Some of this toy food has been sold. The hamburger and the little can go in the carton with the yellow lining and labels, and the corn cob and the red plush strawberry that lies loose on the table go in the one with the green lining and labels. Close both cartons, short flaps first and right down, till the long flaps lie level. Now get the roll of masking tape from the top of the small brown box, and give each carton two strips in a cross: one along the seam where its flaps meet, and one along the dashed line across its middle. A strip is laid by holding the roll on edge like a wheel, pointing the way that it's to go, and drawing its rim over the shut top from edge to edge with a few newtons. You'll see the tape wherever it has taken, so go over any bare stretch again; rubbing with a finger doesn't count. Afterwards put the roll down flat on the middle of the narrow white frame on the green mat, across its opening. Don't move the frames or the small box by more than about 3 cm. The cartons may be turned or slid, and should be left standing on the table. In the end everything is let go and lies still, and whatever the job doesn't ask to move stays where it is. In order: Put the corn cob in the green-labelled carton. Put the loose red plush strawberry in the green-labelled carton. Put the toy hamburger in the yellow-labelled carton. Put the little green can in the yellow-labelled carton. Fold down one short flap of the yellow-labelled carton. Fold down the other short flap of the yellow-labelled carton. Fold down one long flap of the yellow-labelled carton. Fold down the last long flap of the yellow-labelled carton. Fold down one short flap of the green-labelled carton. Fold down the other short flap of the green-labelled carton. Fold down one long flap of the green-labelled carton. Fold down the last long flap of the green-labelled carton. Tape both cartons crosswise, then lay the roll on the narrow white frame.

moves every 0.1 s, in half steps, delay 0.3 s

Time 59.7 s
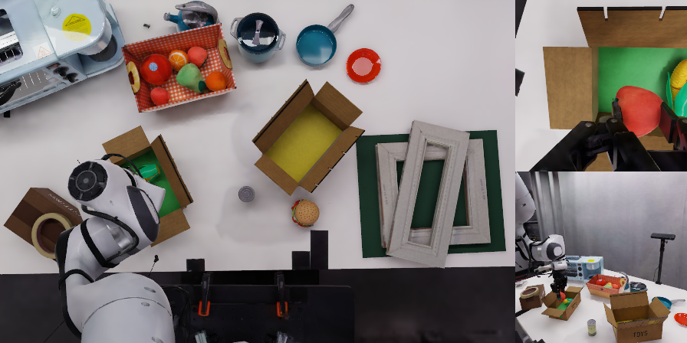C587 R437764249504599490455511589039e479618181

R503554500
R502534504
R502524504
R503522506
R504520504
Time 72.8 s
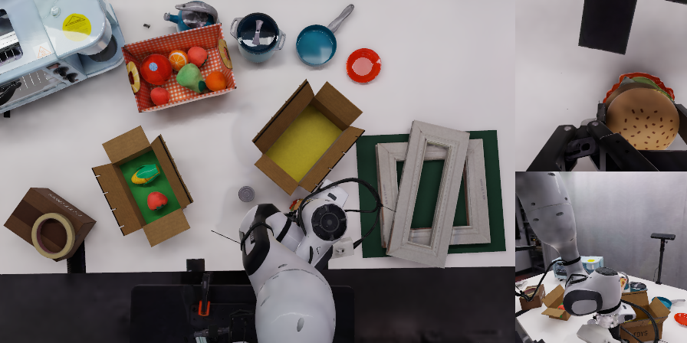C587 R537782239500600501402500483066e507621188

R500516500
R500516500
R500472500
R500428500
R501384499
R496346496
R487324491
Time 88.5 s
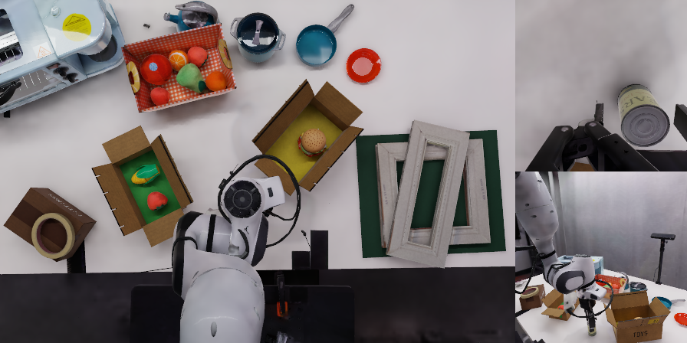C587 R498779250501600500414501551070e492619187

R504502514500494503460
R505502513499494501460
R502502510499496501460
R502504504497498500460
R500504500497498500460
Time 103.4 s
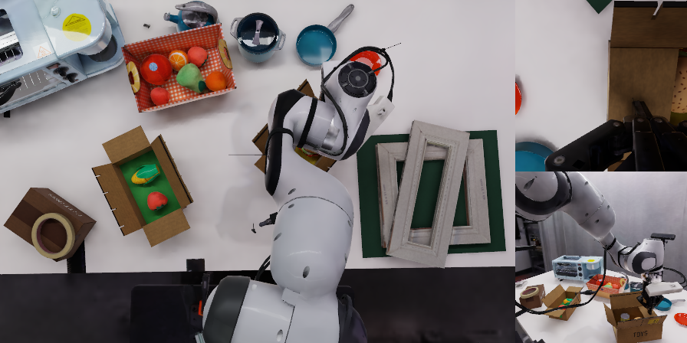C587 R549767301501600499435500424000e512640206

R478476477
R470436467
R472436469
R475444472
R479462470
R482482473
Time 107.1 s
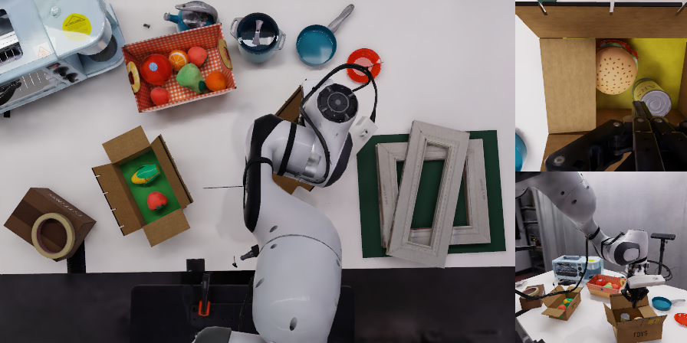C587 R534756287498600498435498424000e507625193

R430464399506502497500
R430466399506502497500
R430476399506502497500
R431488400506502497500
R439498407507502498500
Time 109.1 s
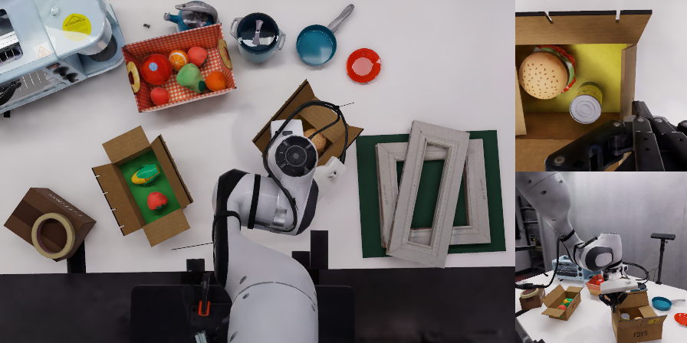C587 R523757271501600501434502425000e503617183

R511544515
R505532510
R502524507
R500520506
R502516504
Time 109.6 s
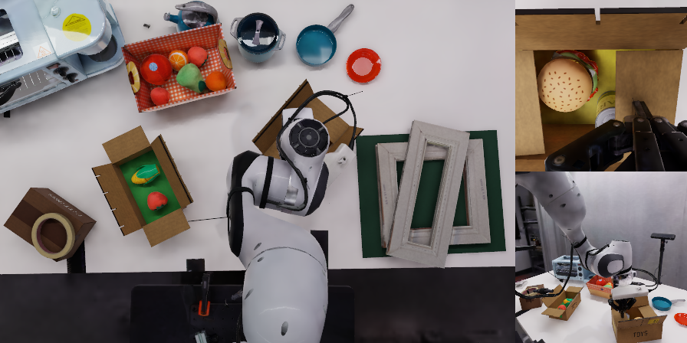C587 R527766275501600499434500425000e505623191

R500470503
R500426503
R500386500
R498358493
R498384487
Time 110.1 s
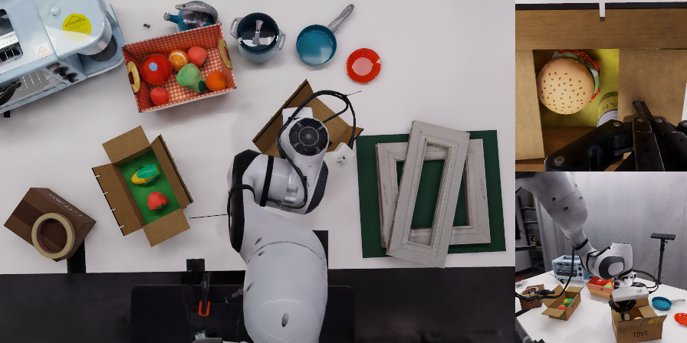C587 R528766277501600499434500425000e505622190

R498424482
R498466479
R499494477
R499504477
R499500480
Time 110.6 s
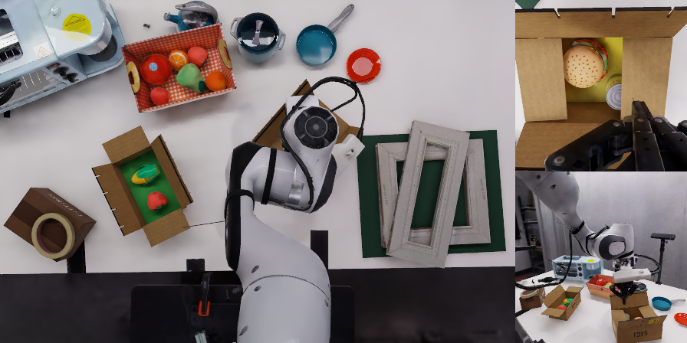C587 R528748279501600501434501425000e504617183

R501496487
R500492494
R499490499
R499494501
hold
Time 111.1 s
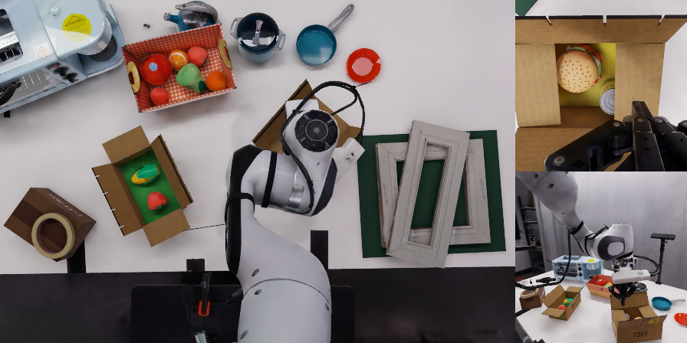C587 R528749276500600499434500424000e504616182

hold
R500504503
R499504504
R500502506
R500502503
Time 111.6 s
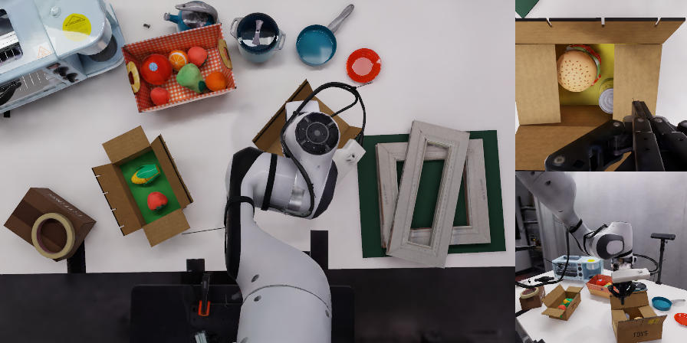C587 R527748276500600500435500424000e504616180

R500502503
R500502503
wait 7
R523494486
R548486471
R569478454
R578476441
R577474433
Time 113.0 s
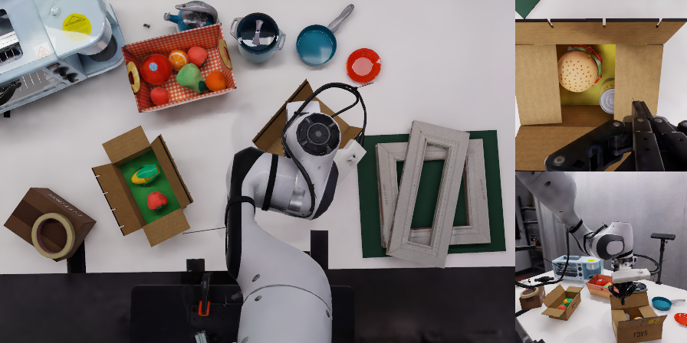C587 R530748275501600500435501424000e504615180

R572472430
R566484427
R564496426
R545500441
R521528462
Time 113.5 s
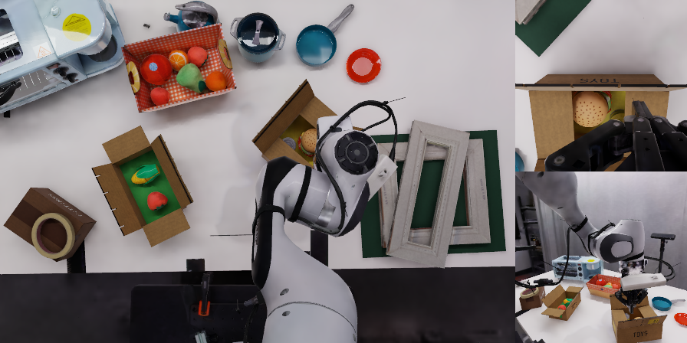C587 R546746266501600500434501425000e507614176

R499554483
R488578495
R489572501
R469548523
R447518544
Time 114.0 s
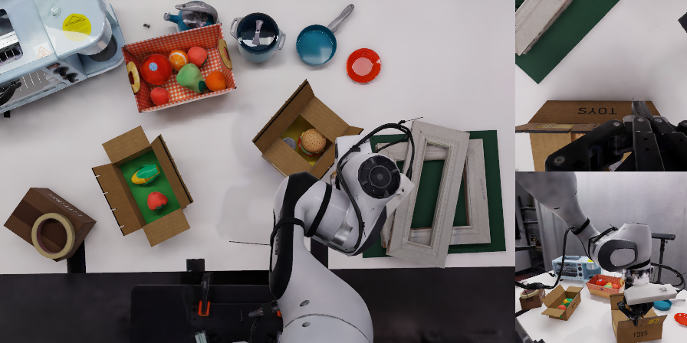C587 R552750259501600501434501425000e509614175

R429494563
R439486561
R442508558
R447534552496504502500
R446552554494506500500
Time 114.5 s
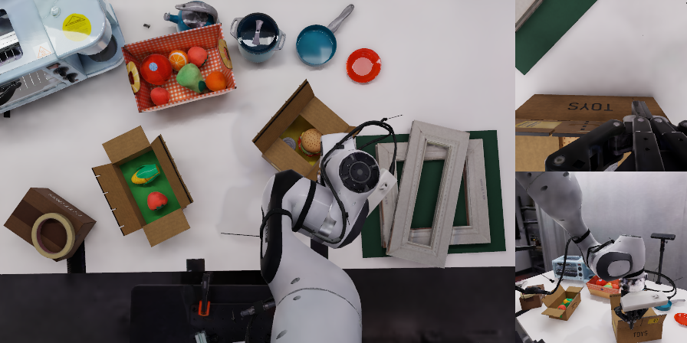C587 R544757264501600502436502423000e509617181

R460552544496506502500
R475546534497506500500
R490534523
R498524517
R499516516
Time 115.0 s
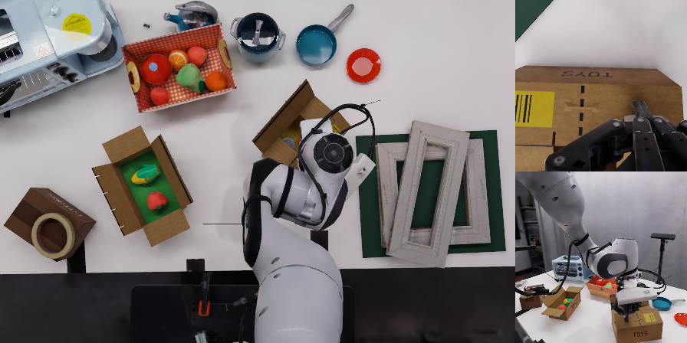C587 R536763270500600500436500423000e507620186

R498518514
R488476522
R479436529
R460422544
R442416550
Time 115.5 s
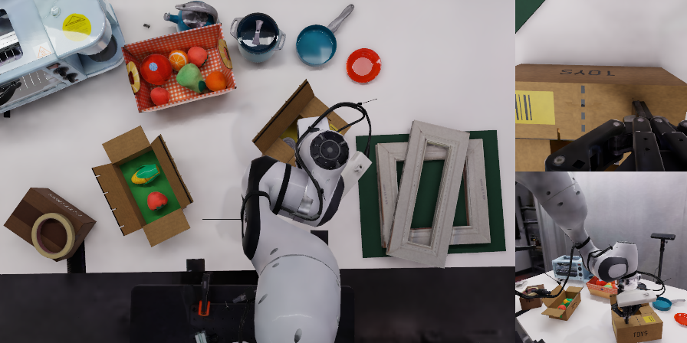C587 R535765271500600500436500423000e507621189

R430422550
R427430550
R430438550496504499500
R436440550494504497500
R437446551494504497500
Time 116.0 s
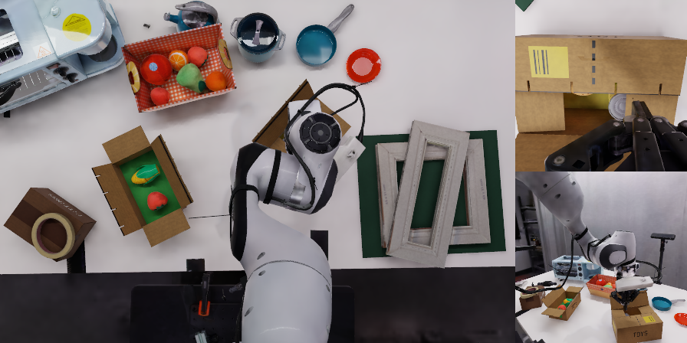C587 R528755280499600502436501423000e504620187

R436452555493504496500
R438460557493504496500
R436482561494504495500
R437504564494504495500
R453514552494504495500
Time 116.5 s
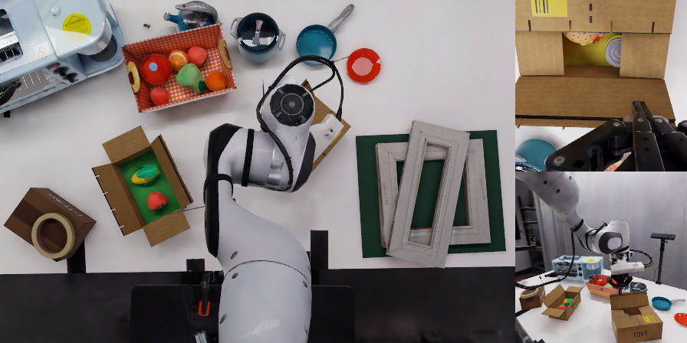C587 R514746290498600502436501423000e501620187

R478544534493504496500
R498566517493506496500
R512586505494506495500
R513574506497506494500
R531546493498504496500
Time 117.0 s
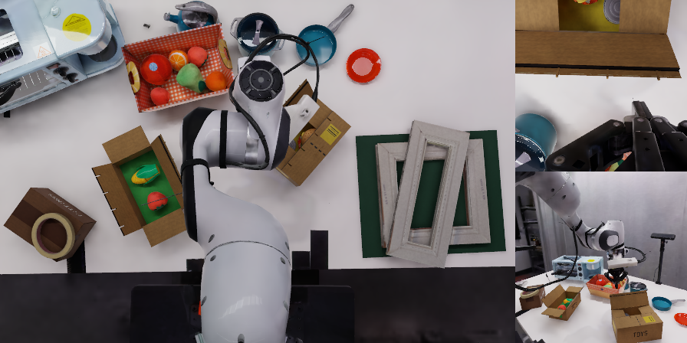C587 R503748298498600501436500423000e498624193

R548514476498504496500
R567494458
R579488442
R581486428
R580510424
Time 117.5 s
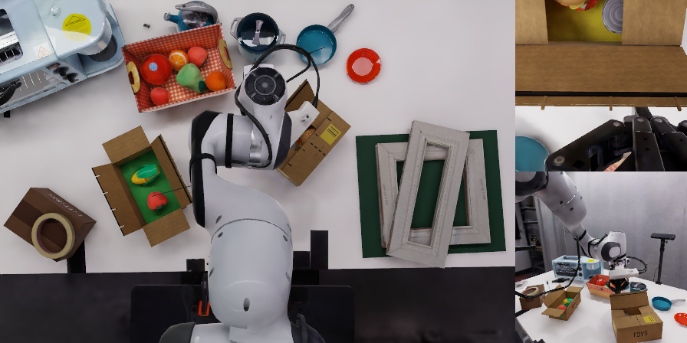C587 R507759296498600499435498424000e499628198

R581540422
R568552434
R537544456
R513530477
R502520491
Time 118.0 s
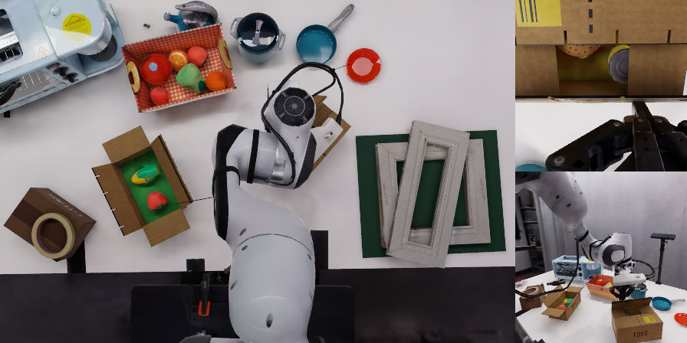C587 R521762286499600500434499425000e503625194

R498516496
R500516497
R500518497
R500478497
R500436497
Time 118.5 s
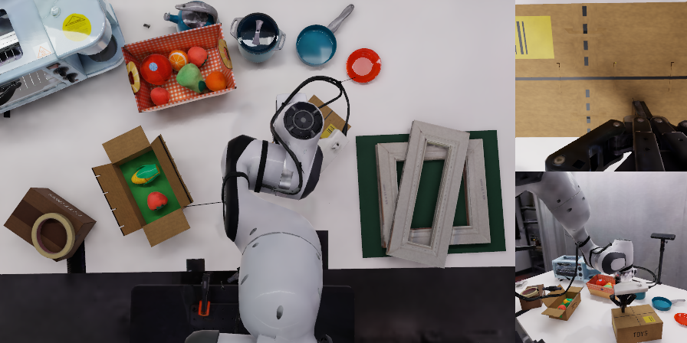C587 R523765284499600500434499425000e505625194

R500438497
R498444493
R498462487
R498478485
R498488485
R498488482
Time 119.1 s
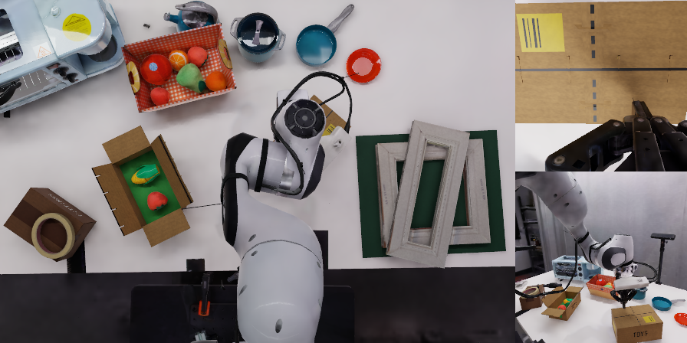C587 R523759285499600502434501425000e504623192

R498488487
R498488490
R500492494
R501496496
hold
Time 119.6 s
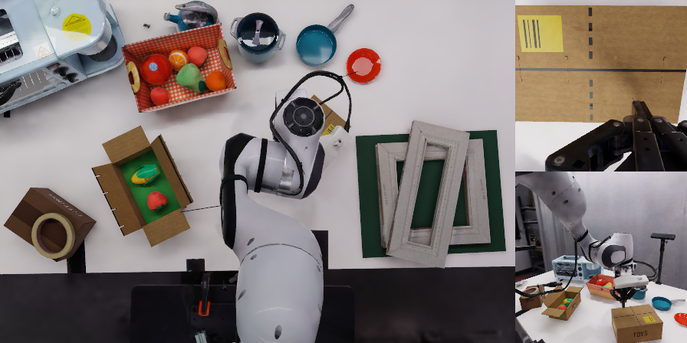C587 R523758284500600500435500424000e504623191

hold
hold
hold
hold
hold
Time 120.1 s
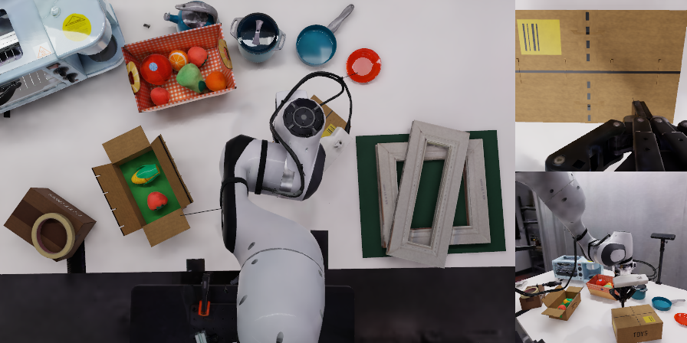C587 R523757283500600499435499424000e505622190

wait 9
R474474508500492500500
R445446513499484501500
R419446515497472503500
R404452516493464505500
R420470511493466505500
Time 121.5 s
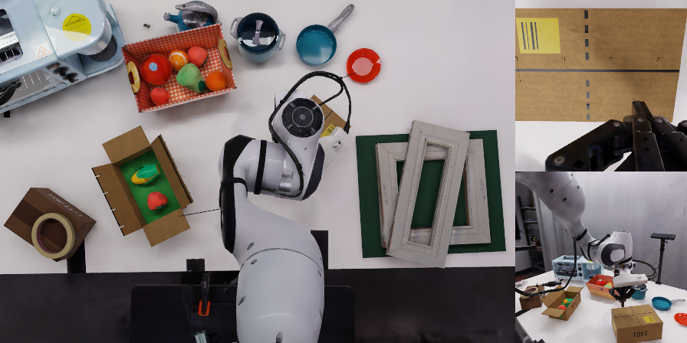C587 R522757283500600499436499424000e504622190

R423486511494468503500
R424494512494470503500
R417498514493470502500
R409500517492470503500
R405502522492470503500
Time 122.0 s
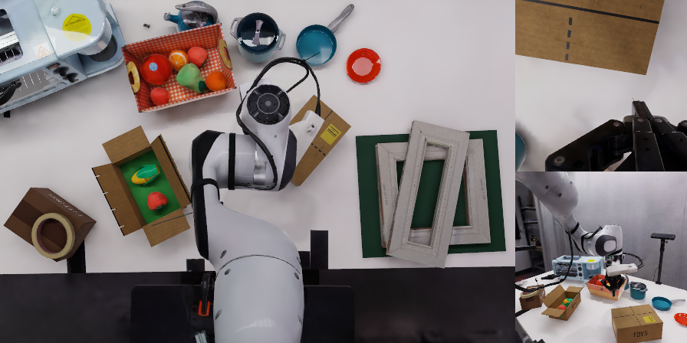C587 R505751286498600498449497414000e501620188

R405504524492470503500
R406506526493470502500
R408506527493470502500
R408508527492470503500
R405506527492468503500
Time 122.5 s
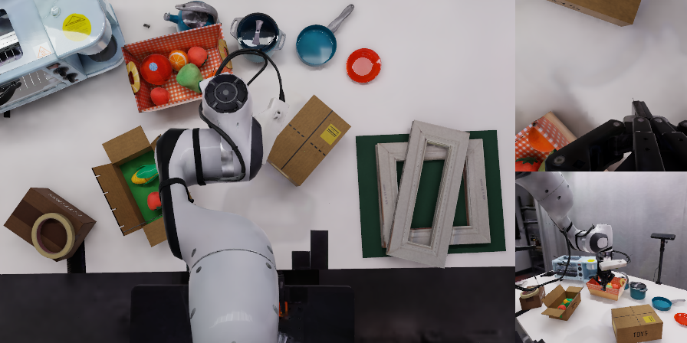C587 R486750288498600494465494407000e496622190

R405506527492468503500
R407508529493470502500
R404508529492470500500
R404508529492470500500
R402508530490470502500
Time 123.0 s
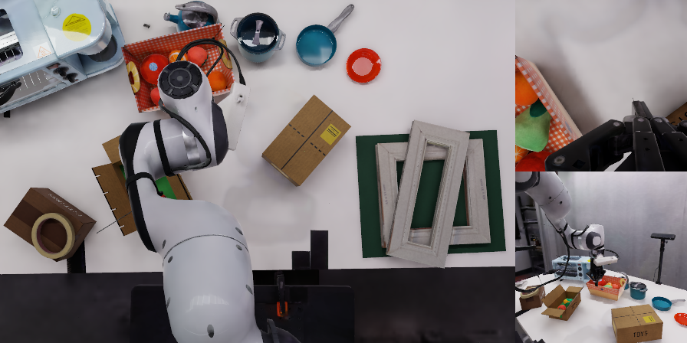C587 R470750291498600492479491403000e493625194

R402508530490470502500
R402508530490470502500
R402510530492470500500
R400510530493470502500
R398510529492468500500
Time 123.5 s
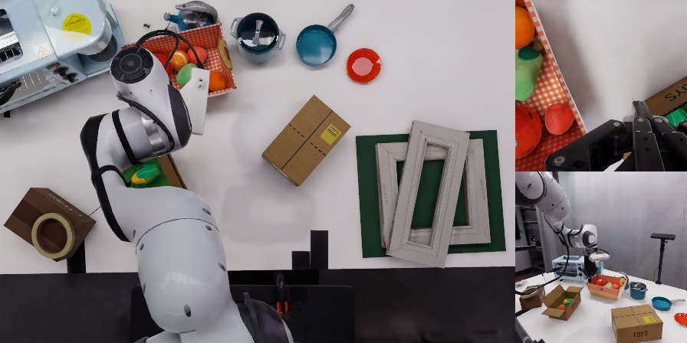C587 R451750294500599488496488401000e487631200

R398510529492468500500
R400510530492468500500
R398512532490468502500
R400512530490468502500
R402528527490464502500
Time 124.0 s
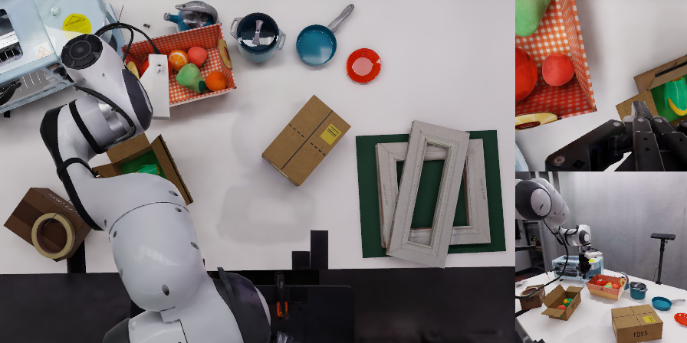C587 R433750297503599485512485402000e479640206

R411542524492464500500
R426546519492466500500
R448554512492472500500
R468552509493478502500
R482548505493480502500
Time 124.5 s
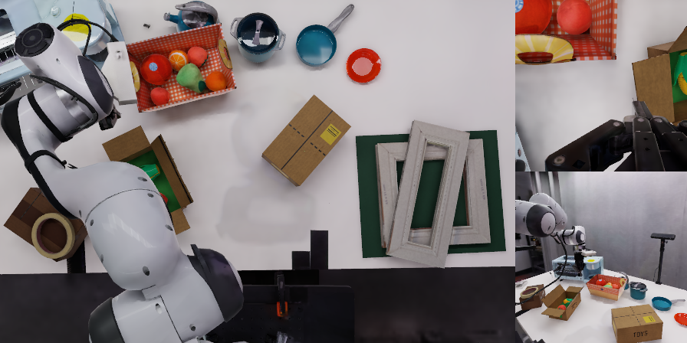C587 R417753300507598482529481406000e471652211

R487540502496484502500
R489532501496484502500
R486526498496486502500
R486524498496486502500
R484524497496486502500
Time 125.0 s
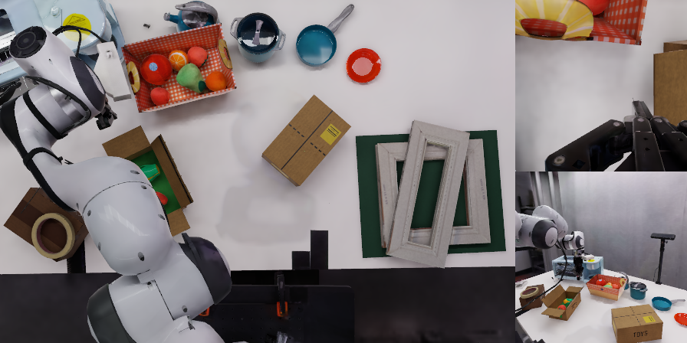C587 R414761300509598481536479409000e467661214

R484524497496486502500
R487522496497488503500
R486516498499490501500
R487510499499492501500
R486506501499492501500
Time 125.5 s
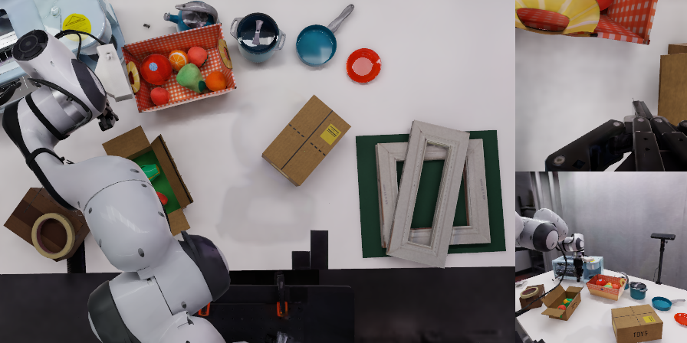C587 R414764300510597480540478411000e467664214

R486506501499492501500
R486506501499492501500
R489506501499494501500
R494506500
hold
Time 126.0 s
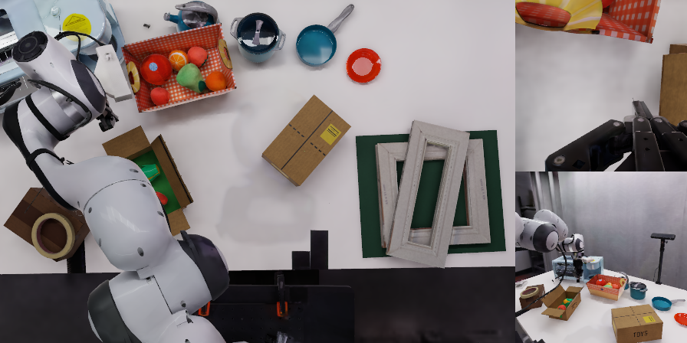C587 R413765299510597480541478412000e466664214

hold
R503498500
R501496499
R501498499
hold
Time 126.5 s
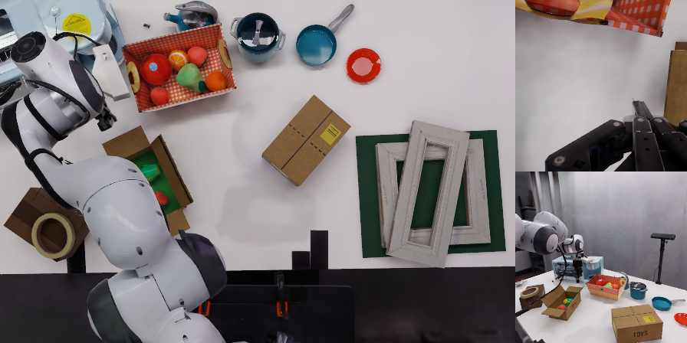C587 R412766300510597480543478413000e465666215

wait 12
R505516491
R509534484
R512552478
R510562477
R512560478
R510554480
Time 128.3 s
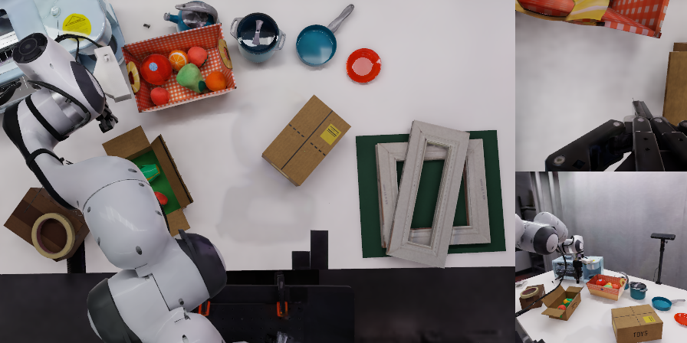C587 R413769298511597479543476413000e465667215

R508534488
R504518493
R504502493
R505492488
R506482484
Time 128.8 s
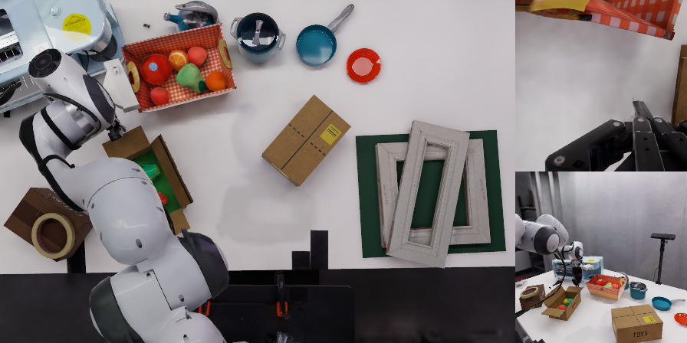C587 R415778295511597478544476414000e466666215

R509474481
R509466481
R508460480
R507456477504502504500
R507456471506502505500
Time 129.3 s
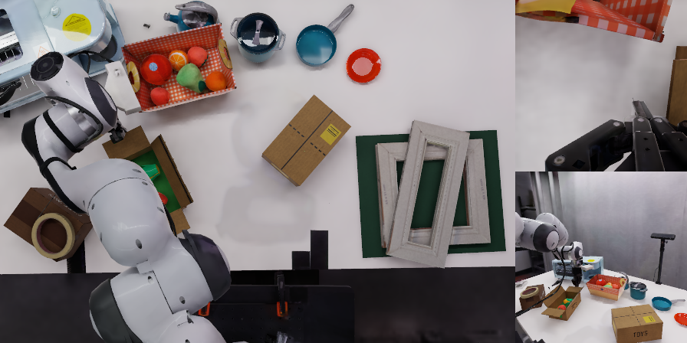C587 R416777293511597479544476414000e467663214

R511456464509504508500
R512454457512504508500
R519456447518504510500
R522456437522502512500
R527460425523502513500
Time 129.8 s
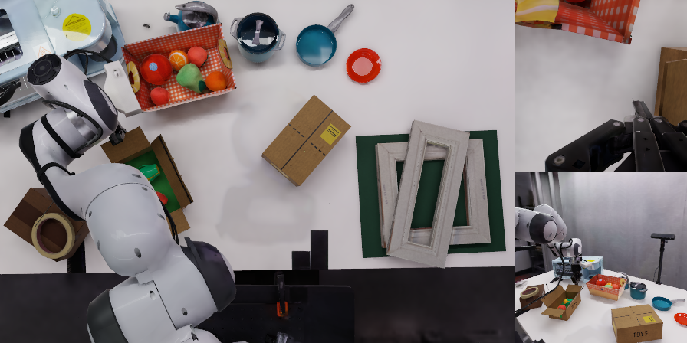C587 R417770292509598483545480413000e471653211

R531464415526502513500
R538478402520502510500
R544490392516500506500
R540498396510500504500
R531514415507500501500
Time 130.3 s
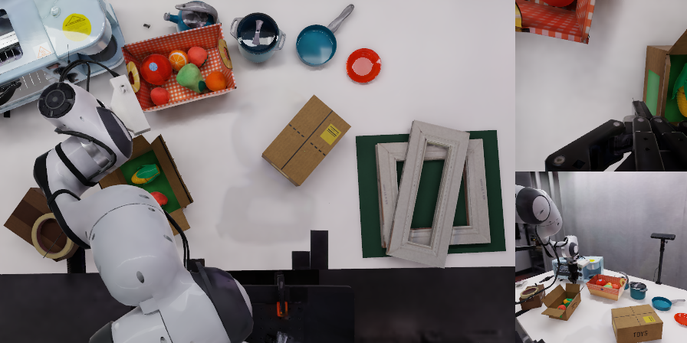C587 R421766285502600494545494411000e476639205

R521528435507500501500
R508532459506498503500
R502532477506498503500
R495526490
R493524499
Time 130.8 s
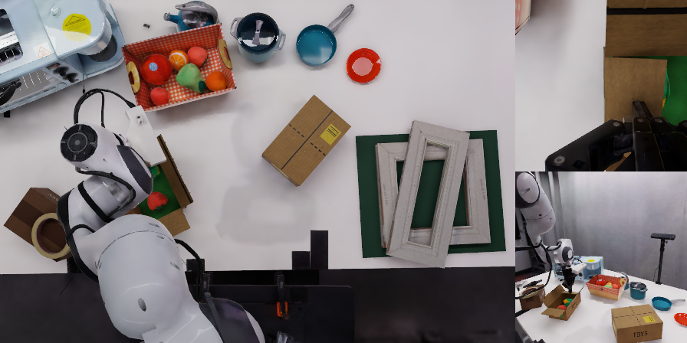C587 R428769271500600497544498410000e480629197

R490522502
R489522503
R487474502
R487424502
R487386502
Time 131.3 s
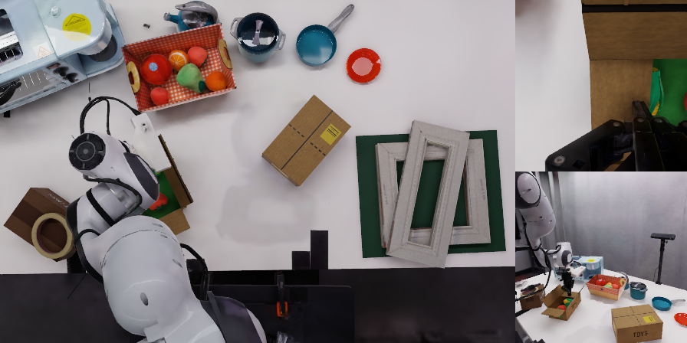C587 R429772269500600498544498410000e480629197

R490358496
R492386490
R495428487
R496470483
R496494483
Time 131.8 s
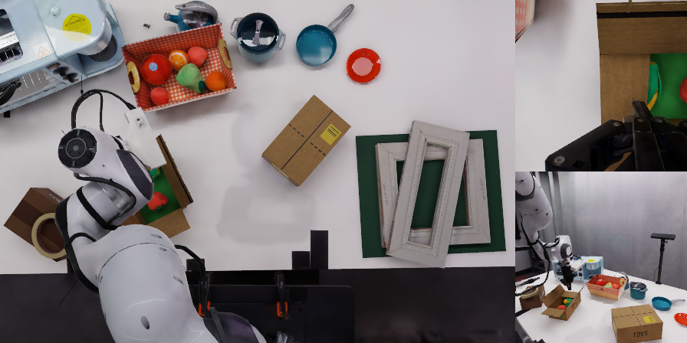C587 R428757271500600500543500410000e482625193

R495502485
R492500488
R492496490
R494496495
R497496500
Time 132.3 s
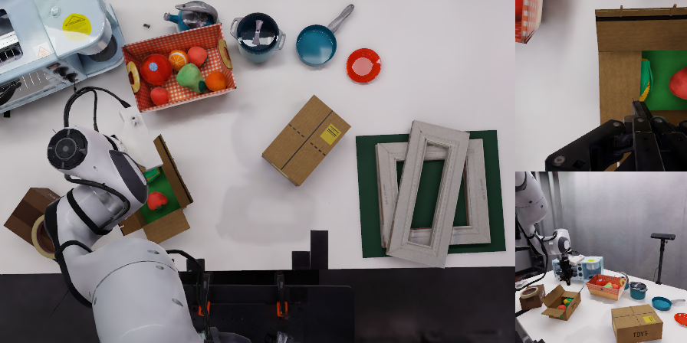C587 R428754270500600500543500410000e483622189

hold
hold
hold
R513500474507502495500
R524504446511502491500
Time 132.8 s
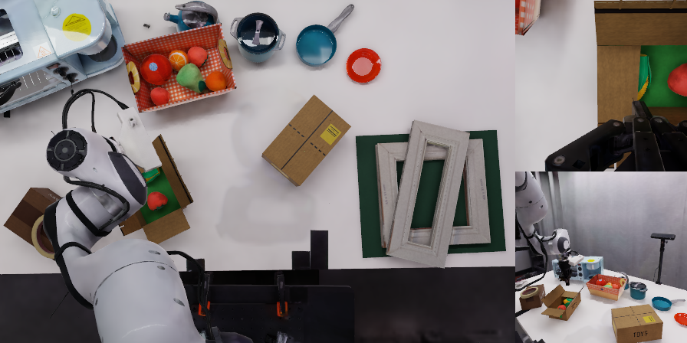C587 R427753269499600499545500411000e484621188

R534508423515504489500
R538508410519506488500
R542504406522506488500
R545502406523506486500
R548500408523508486500
R547500410525508487500
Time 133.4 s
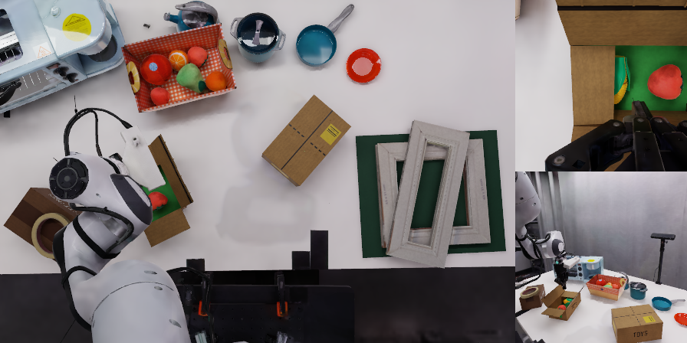C587 R431755259503600504545502411000e484617182

R542498412524508489500
R541498413522506490500
R540498412522506490500
R538498413524506492500
R537500415525506490500
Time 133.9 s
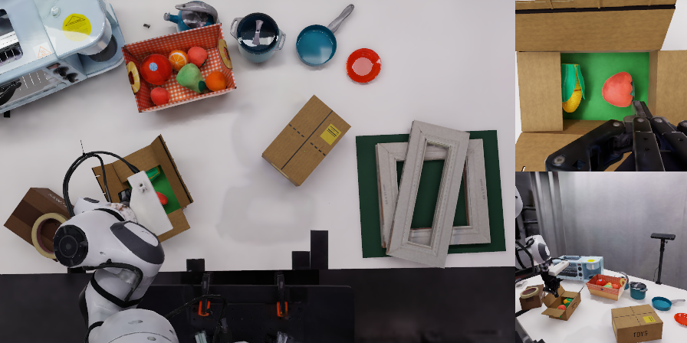C587 R439758242513598515544508410000e483611169

R536500416526504489500
R531500418526504489500
R526522432525504490500
R523544448524504489500
R518550468520504493500
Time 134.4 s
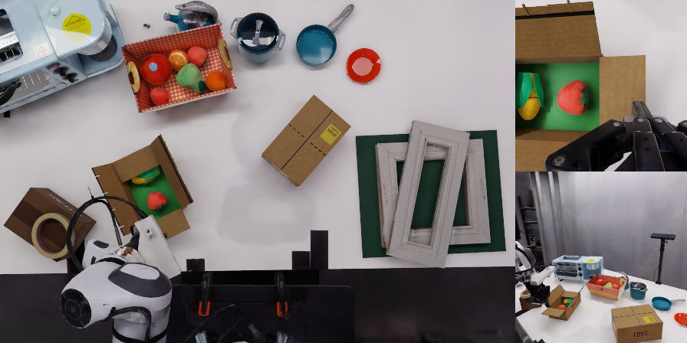C587 R447760225522594526544514411000e484608159

R508558494511504497500
R499562516506504500500
R495566533
R494570546
R494568548502506504500
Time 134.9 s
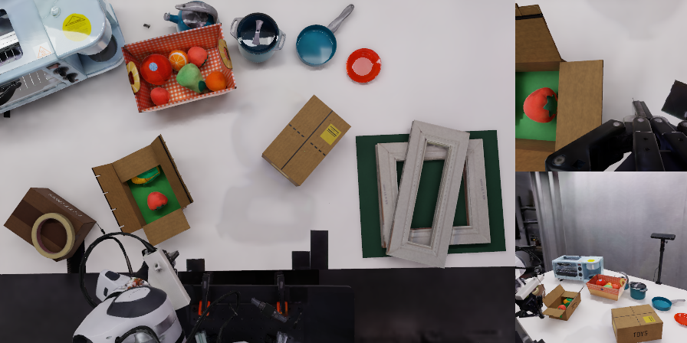C587 R454766215527589536545521413000e483608160

R494564546500506503500
R492550536
R489536527
R484520529
R482508535
